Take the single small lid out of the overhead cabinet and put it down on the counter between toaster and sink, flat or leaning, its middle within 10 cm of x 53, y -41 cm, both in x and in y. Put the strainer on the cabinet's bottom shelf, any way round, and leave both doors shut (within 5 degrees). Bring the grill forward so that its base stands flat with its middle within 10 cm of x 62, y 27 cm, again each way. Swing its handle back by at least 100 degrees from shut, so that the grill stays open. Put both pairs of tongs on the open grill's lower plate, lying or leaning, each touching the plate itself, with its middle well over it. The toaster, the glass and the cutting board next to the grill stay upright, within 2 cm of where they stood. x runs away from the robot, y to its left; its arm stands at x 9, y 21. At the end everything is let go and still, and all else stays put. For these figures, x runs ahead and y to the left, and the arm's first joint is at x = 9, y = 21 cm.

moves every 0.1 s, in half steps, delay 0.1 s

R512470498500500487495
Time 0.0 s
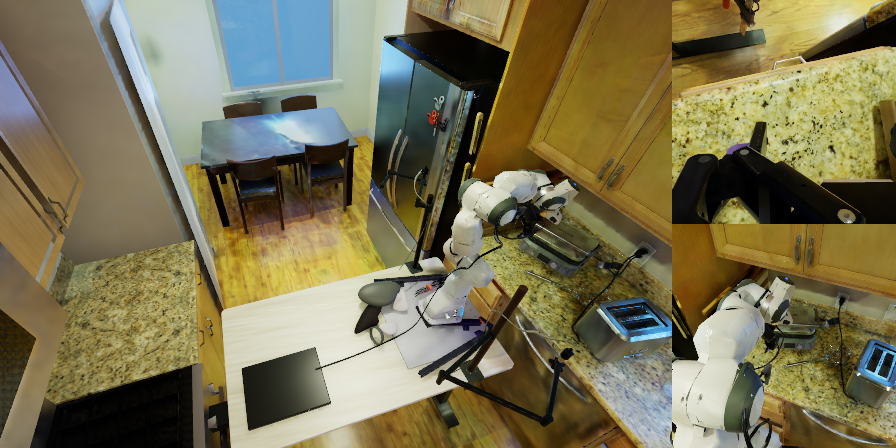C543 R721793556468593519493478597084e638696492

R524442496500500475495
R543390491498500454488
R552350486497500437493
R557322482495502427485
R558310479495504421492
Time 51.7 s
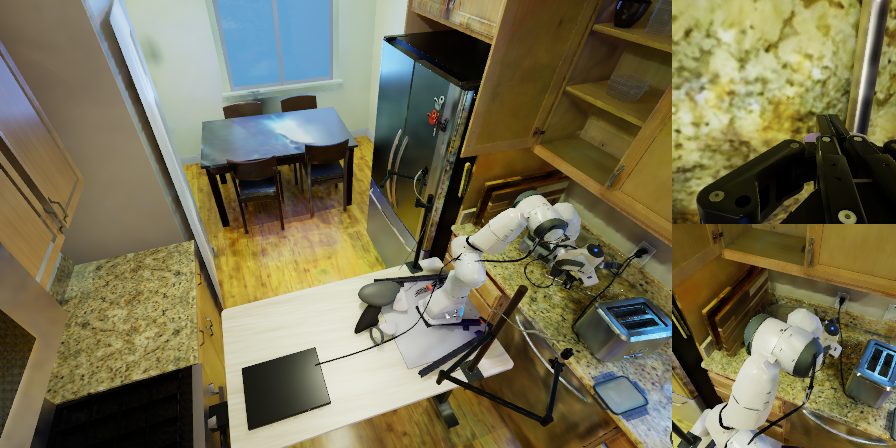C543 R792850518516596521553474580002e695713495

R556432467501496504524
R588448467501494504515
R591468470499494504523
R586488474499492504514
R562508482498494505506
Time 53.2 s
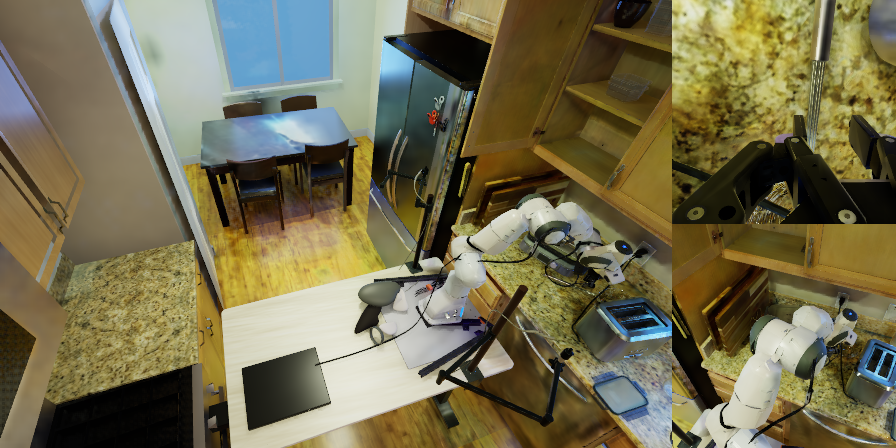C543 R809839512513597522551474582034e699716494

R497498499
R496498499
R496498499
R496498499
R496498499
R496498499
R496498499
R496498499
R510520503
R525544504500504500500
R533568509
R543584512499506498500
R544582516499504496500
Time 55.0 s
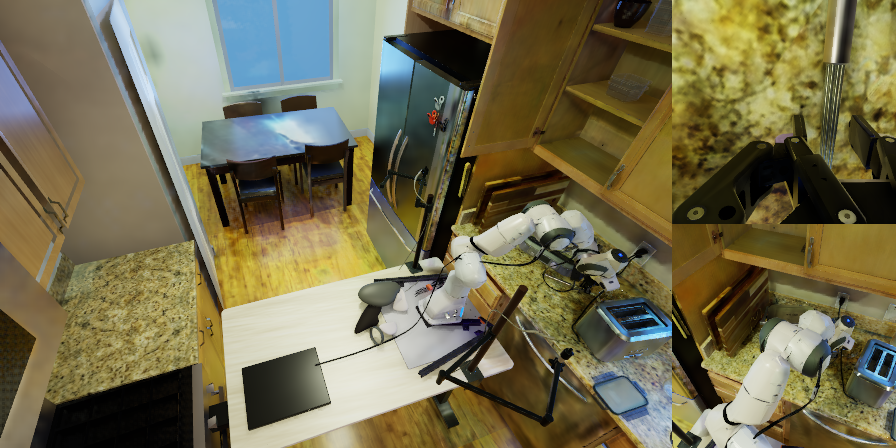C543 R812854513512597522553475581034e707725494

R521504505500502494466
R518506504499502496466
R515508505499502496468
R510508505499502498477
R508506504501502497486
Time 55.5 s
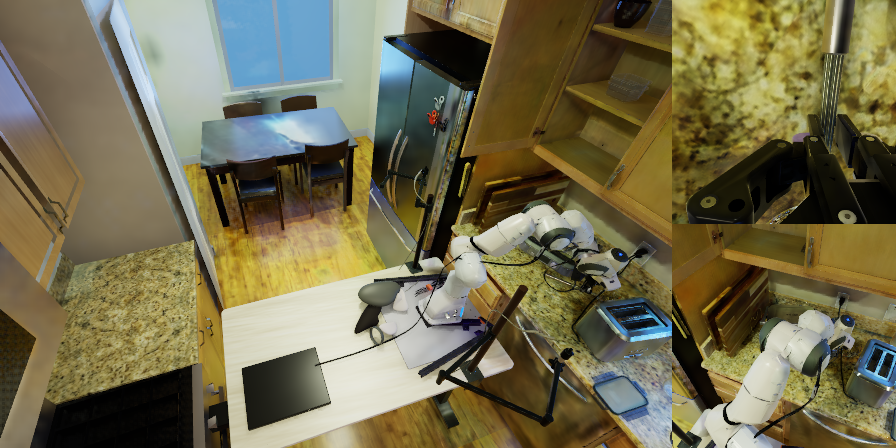C543 R814854514514597521553475581012e707726495

R503506501502502499488
R500506500500500500488
R497506499500500500488
R497506499
R497506499
R497506499
R497506499
R497506499
R497506499
R497506499
R497506499
R497506499
R497506499
R497506499
R497506499
R497506499
R497506499
R497506499
R497506499
R497506499
R480490509509498514490
R462476520518498527490
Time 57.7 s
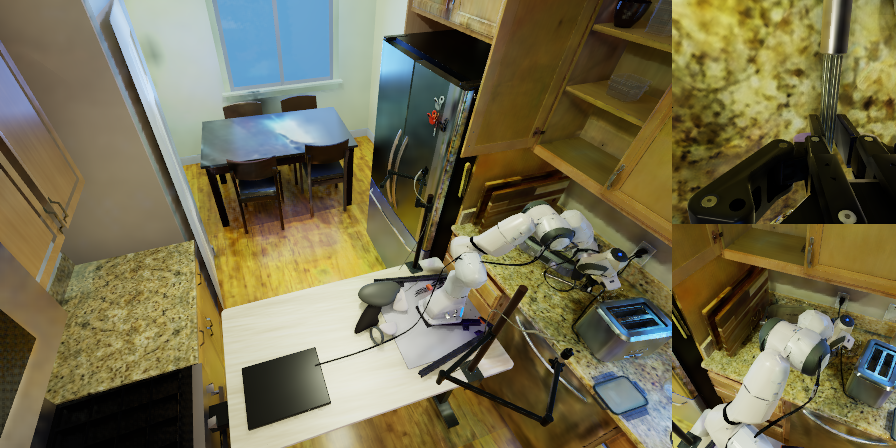C543 R815854514515596522554474580012e708726495

R437466533523498534490
R425456539523498536490
R411458549518496526490
R395458556512496515490
R376460557507496508490
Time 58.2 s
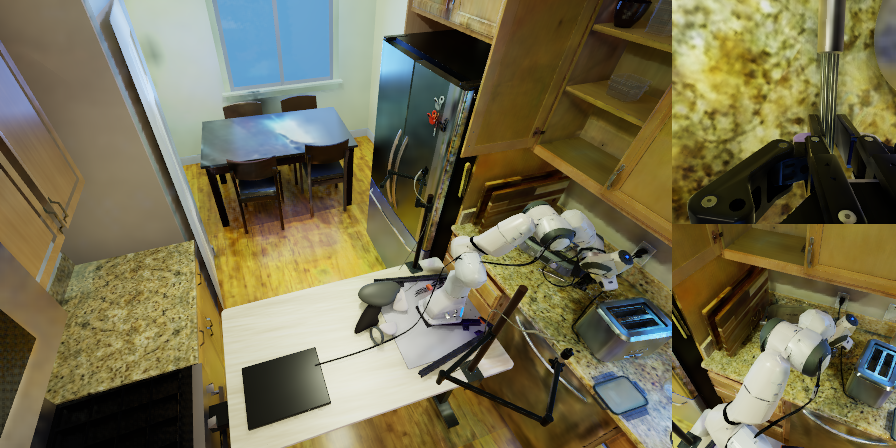C543 R805853521499595532559475577012e706724495

R360460554506496504490
R352460544
R350458536
R354438526495498493490
R359416522492498488490
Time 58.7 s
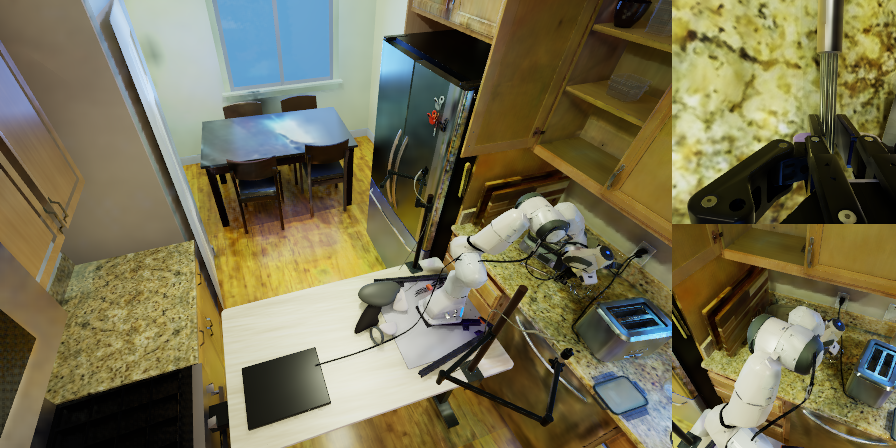C543 R784853530496594534560475576012e695714498

R369372519486496478490
R373336518483498470490
R375304525486502467490
R373288530490504465490
R376278540499506468490
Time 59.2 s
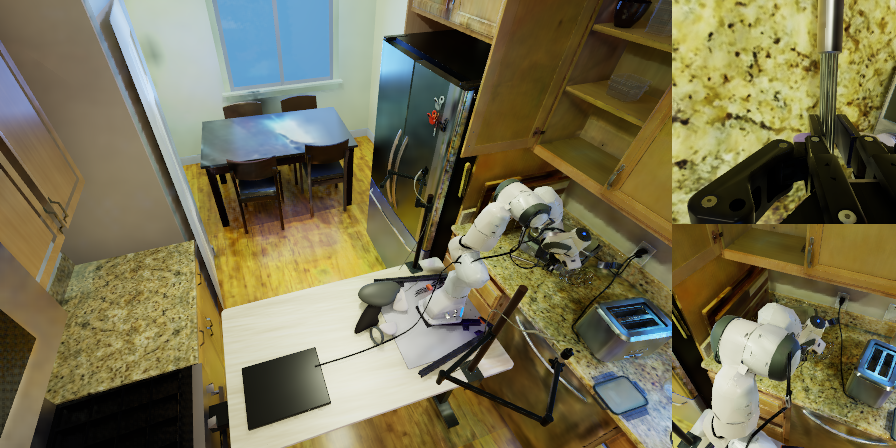C543 R767831537509596528555472578012e668701499

R380278545507508472490
R385280552515510476490
R387282559519510481490
R396284567519508483490
R404288570519508483490
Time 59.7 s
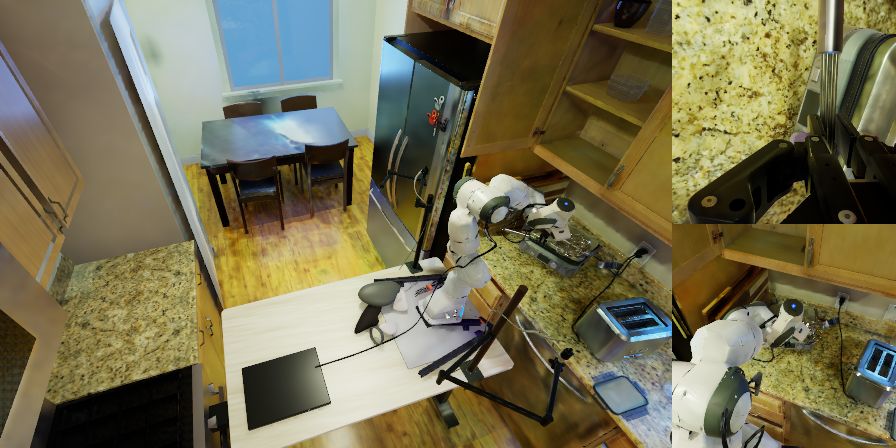C543 R751788552527589537553454571012e627698495

R416292574519508483490
R426292579519506483490
R439292585518504485490
R447294591516504486490e440528494
R465298597515502488490e476512504
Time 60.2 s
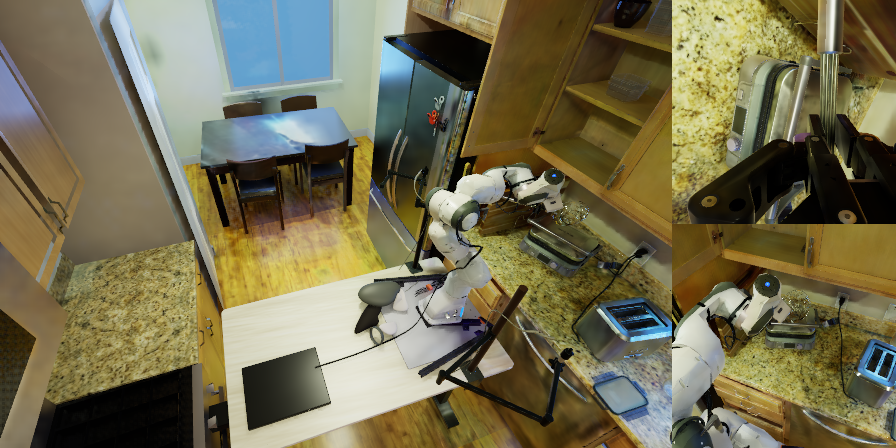C543 R742753567538580547549440562012e609703492

R479304603515502488490
R521326607513500489490
R555346612511500490490
R604384614508500493490
R643410610506500494490
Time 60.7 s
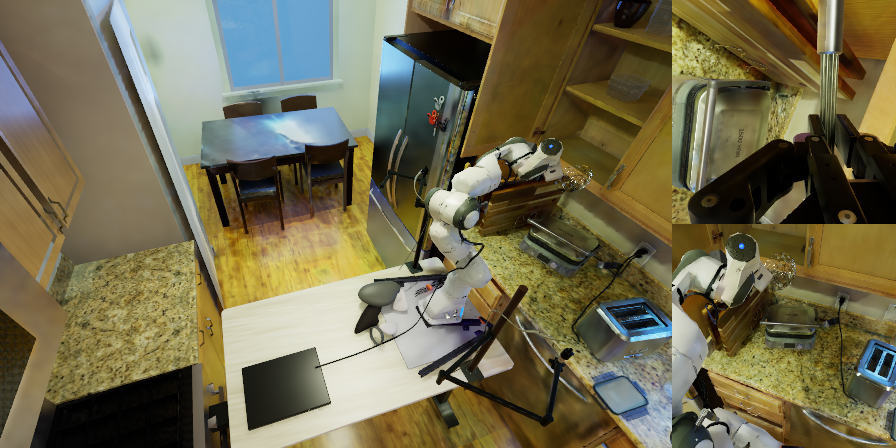C543 R747720589544569557543427554012e618701496

R670434609504500494490
R680444608504498494490
R678452602505498496490
R675454597505498496490
R664462586505498496490
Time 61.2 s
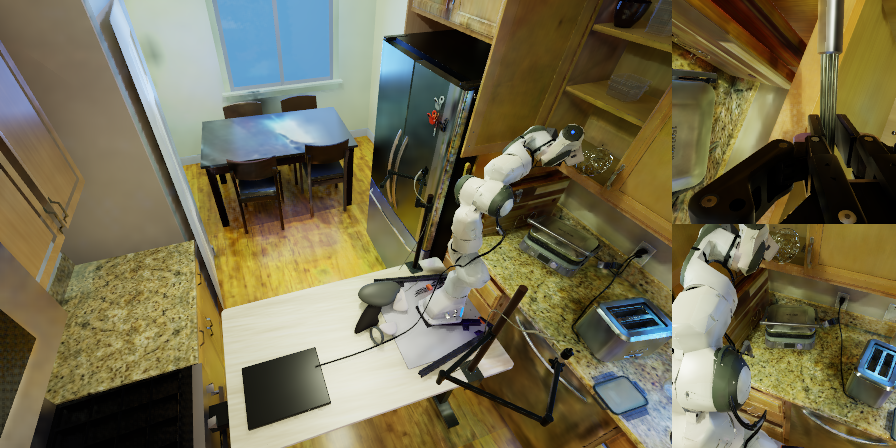C543 R775716605546567559540425553012e646697503

R657468578505498496490
R649476568506498498490
R645480561
R630488556
R615494550
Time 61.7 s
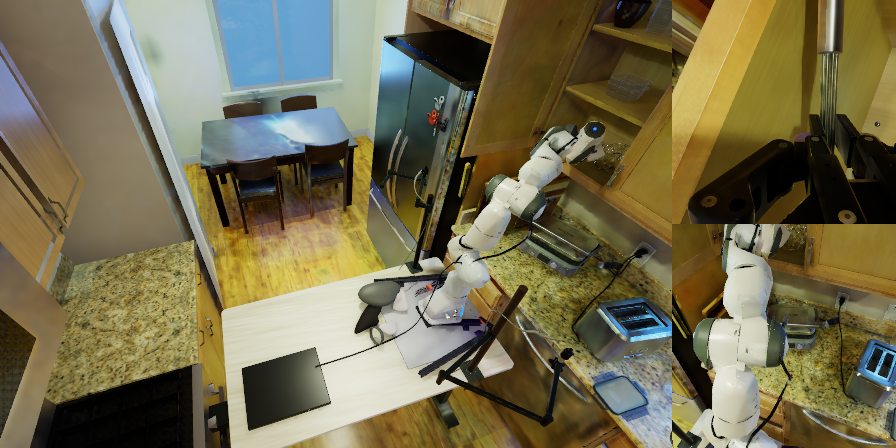C543 R803718617546565561539424552012e677705509

R580504533
R549510519
R522510503
R506510492
R497502486494502496490
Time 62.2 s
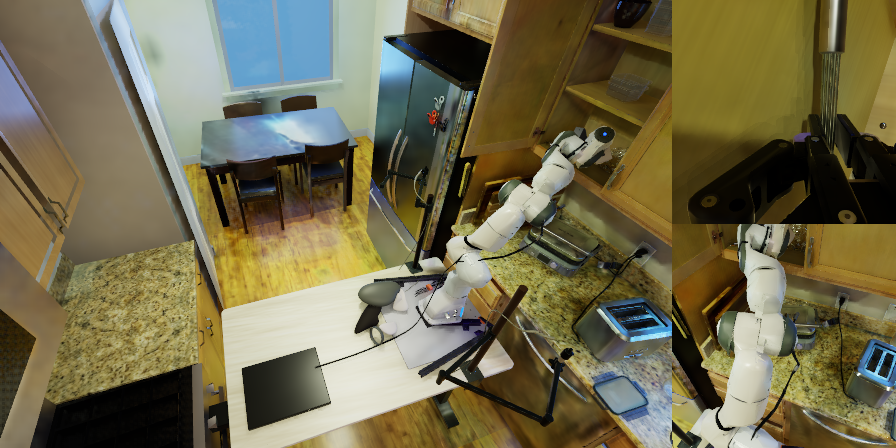C543 R814724623545563563539423550012e692714515

R495502485494502496490
R495502485493502498490
R493502486493502498490
R492502484493502498490
R492502484493502498490
R492502484493502498490
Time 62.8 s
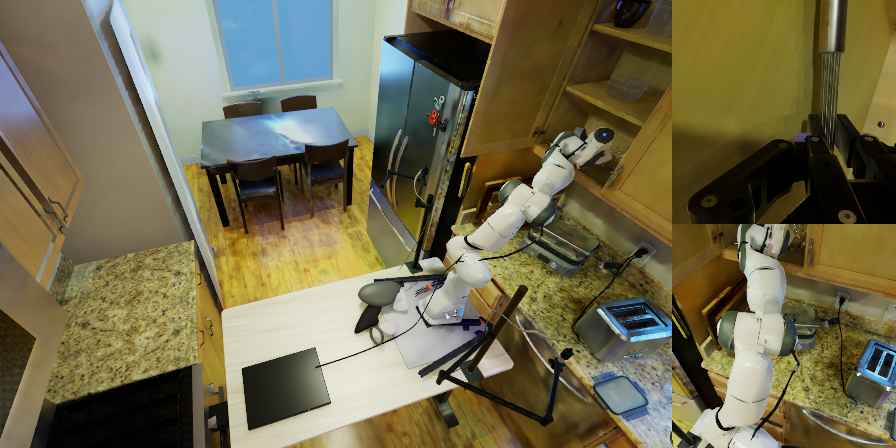C543 R814724623545563563539422549012e692714515

R493502486493502498490
R491502486494502500490
R493502487
R494502489
R497502491
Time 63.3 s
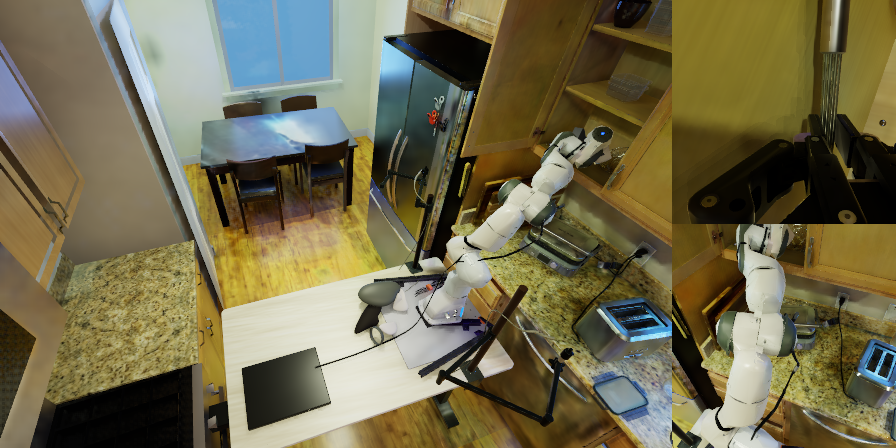C543 R813724622546564561538423551012e691713514

R498502494
hold
hold
hold
hold
R500502500501500502520
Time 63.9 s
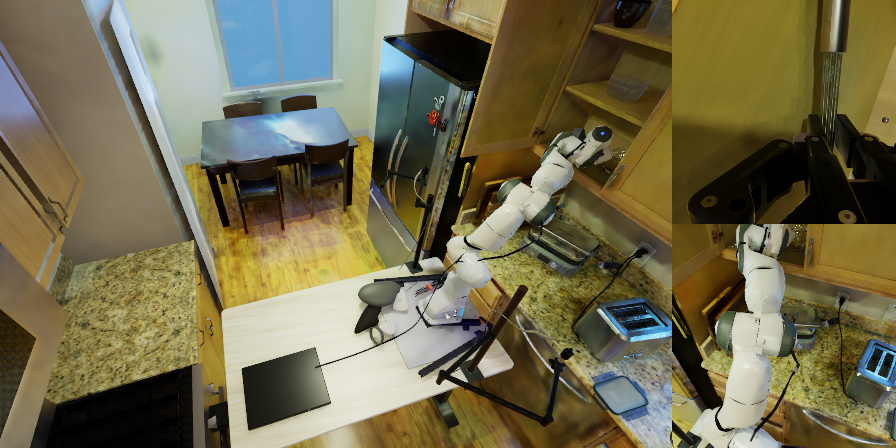C543 R813724621547564561539423551012e690713514

R501502502501500502520
R501502502501500502520
R502490506504500499512
R502494506
R502498506
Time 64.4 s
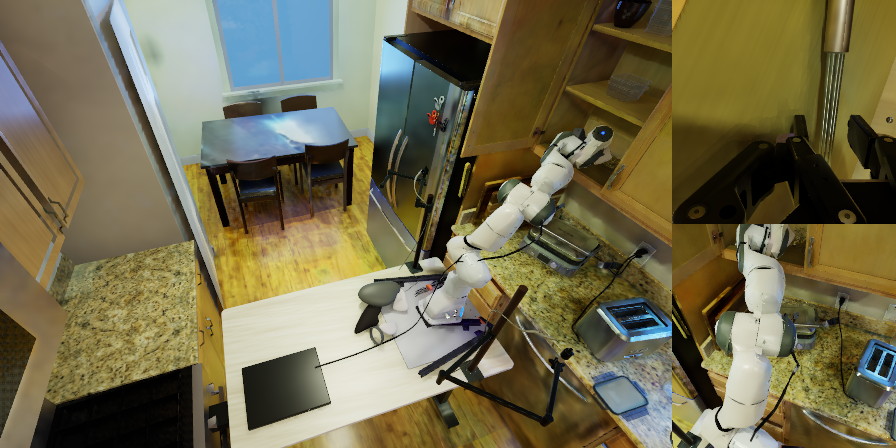C543 R813725621546565560539424552032e690712513

R502498506
R502498506
R502498506
R502498506
R502498506
R502498506
R490480491
R478464474
R451444452501500496500
R427424431495498493500
R383416414489498487500
